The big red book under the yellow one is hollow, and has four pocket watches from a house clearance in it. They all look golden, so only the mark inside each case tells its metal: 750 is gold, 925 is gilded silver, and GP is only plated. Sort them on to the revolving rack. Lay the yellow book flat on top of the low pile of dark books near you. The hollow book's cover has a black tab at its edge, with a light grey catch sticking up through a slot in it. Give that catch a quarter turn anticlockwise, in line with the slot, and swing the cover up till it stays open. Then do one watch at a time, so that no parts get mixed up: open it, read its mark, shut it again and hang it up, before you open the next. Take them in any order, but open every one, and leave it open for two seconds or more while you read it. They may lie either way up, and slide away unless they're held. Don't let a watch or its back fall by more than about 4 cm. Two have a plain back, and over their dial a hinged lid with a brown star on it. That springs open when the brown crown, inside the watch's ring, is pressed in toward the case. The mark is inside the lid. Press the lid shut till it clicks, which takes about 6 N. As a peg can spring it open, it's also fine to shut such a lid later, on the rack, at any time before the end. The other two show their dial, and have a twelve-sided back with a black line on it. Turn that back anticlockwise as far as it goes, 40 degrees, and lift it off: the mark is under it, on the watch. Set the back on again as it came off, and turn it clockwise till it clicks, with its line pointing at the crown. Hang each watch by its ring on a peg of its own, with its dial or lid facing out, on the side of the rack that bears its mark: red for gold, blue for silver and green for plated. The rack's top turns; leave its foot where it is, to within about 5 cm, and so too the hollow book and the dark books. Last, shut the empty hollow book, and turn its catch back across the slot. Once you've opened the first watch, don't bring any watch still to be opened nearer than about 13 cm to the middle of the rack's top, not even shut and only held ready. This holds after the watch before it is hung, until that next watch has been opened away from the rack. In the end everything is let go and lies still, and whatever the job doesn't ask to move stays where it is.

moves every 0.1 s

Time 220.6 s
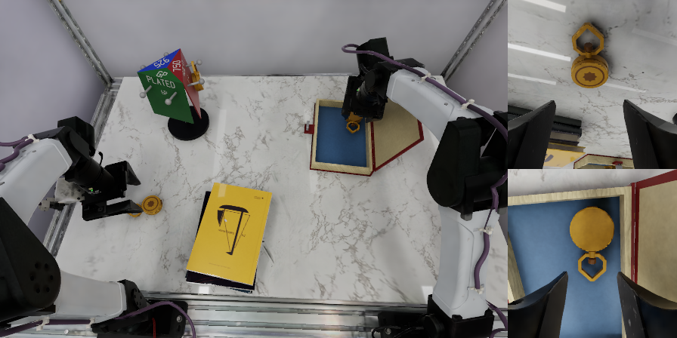C561 R566668380511586549597500478052 L420665316500600501473499596072

L501500498
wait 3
L505509504501501500500
L509518508502501501500
L509518508
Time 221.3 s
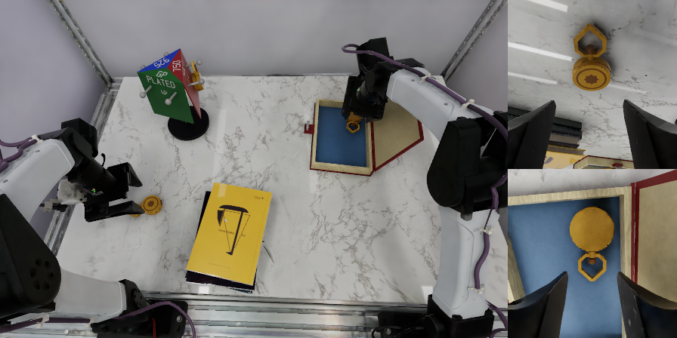C561 R566668380511586549597500478052 L421667315500600499473501596072

L507521508503499501500
L502519509504497501500
L500516507504497501500
L500516506503498500500
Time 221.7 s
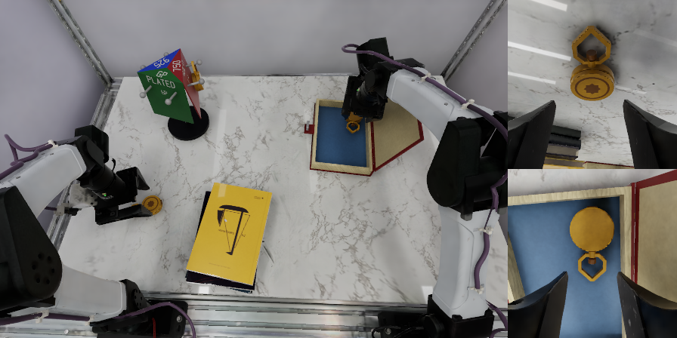C561 R566668380511586549597500478052 L423672316500600500472500596072

L500514506
L500514506
L499511505
L499509504501501501500
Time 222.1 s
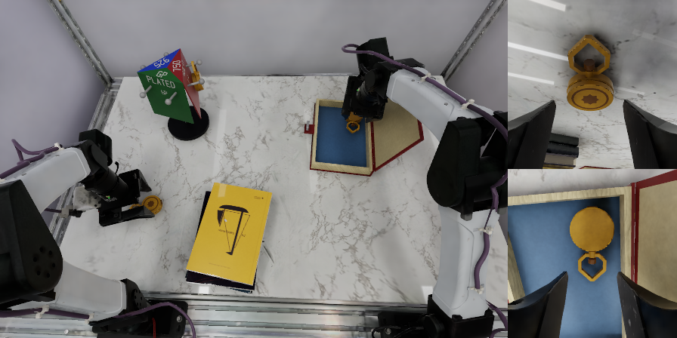C561 R566668380511586549597500478052 L423676316500600500471500596072

L500509502
L500508501
L501509499500500500500
L501510499
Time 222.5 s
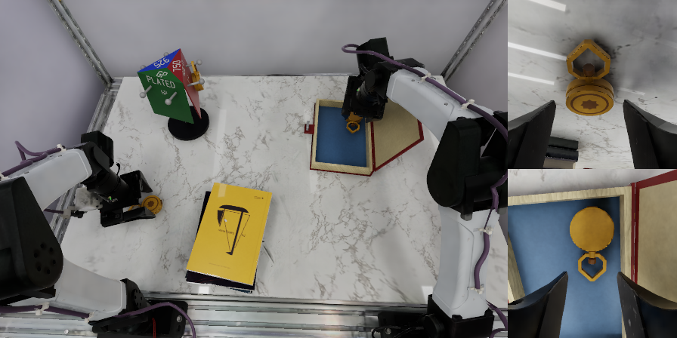C561 R566668380511586549597500478052 L423678317500600500471500596072

L501508500
L501506500
L500503502
L500502502
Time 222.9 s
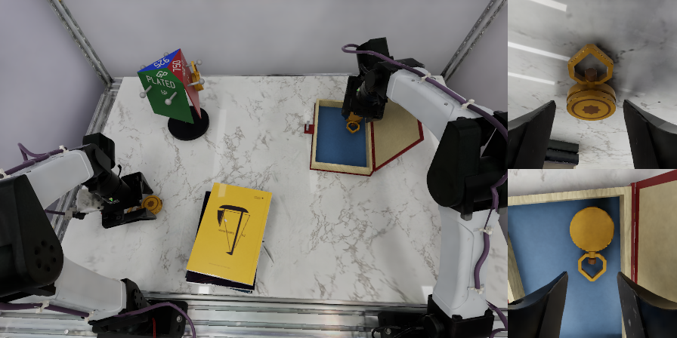C561 R566668380511586549597500478052 L423679316500600499471501596072

L501502501
L501502501
L501502501
hold
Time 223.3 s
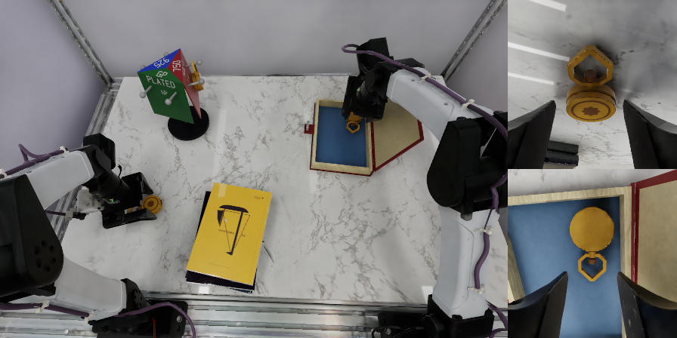C561 R566668380511586549597500478052 L423679316500600500471500596072

hold
hold
hold
hold
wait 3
